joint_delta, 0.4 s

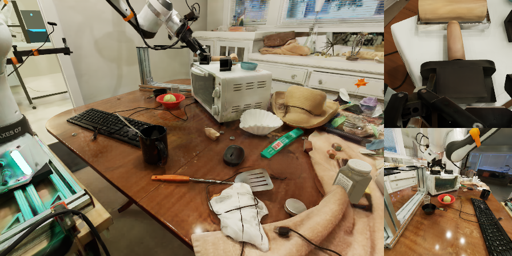R joints 26 37 -25 -88 -38 136 -87, 782 -35 239, 36 -61 -70, -86 -51 0, 84. Camera 15 -639 366, 65 59 -47, 67 -75 -2

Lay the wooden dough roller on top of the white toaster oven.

R518465502488498471494501
